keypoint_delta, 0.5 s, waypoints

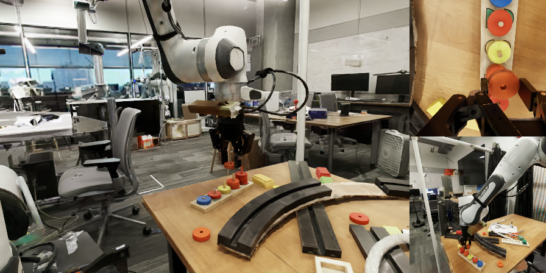R 67 214 657, -1 100 0, -73 0 69, 37. Camera 305, -1 21 98, 100 2 0

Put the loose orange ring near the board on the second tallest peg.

R506521508475499526529500475
